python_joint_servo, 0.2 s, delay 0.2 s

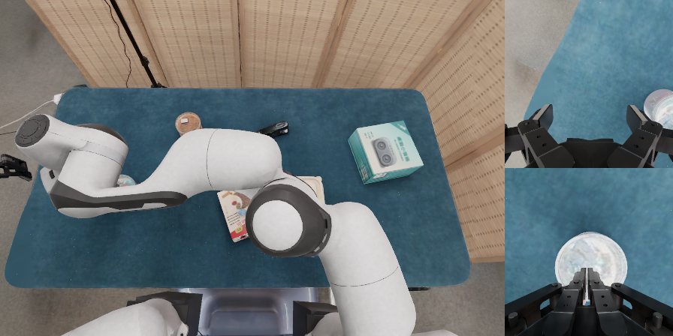R joints 24 73 68 -68 -64 103 -86, 358 411 100, -1 0 -100, 81 59 -1, 3. L joints 29 -3 21 -137 1 134 -28, 318 623 200, 0 0 -100, 53 -85 0, 85. Camera 146 3 855, 37 2 -93, 7 -100 1
right.servo_j([0.427, 1.271, 1.180, -1.182, -1.125, 1.796, -1.492])
right.gripper.move(0.003)
left.servo_j([0.506, -0.048, 0.359, -2.384, 0.024, 2.338, -0.497])
left.gripper.move(0.085)

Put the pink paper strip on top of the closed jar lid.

right.servo_j([0.459, 1.291, 1.169, -1.140, -1.136, 1.801, -1.502])
right.gripper.move(0.000)
